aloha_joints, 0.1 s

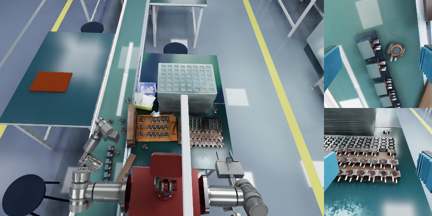R joints 47 -93 80 124 -34 -12 -154, 288 -382 176, 94 2 -34, 2 -100 1, 74. L joints -116 -74 119 -117 -32 129 -29, 361 368 126, 1 1 -100, -25 -97 -1, 74. Camera -107 18 1342, 53 1 -85, 3 -100 1
[-2.017, -1.298, 2.082, -2.043, -0.552, 2.250, -0.500, 1.00, 0.813, -1.625, 1.395, 2.159, -0.596, -0.210, -2.692, 1.00]

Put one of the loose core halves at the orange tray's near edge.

[-1.862, -1.242, 2.227, -2.083, -0.495, 2.073, -0.311, 1.00, 0.816, -1.619, 1.400, 2.157, -0.591, -0.207, -2.688, 1.00]
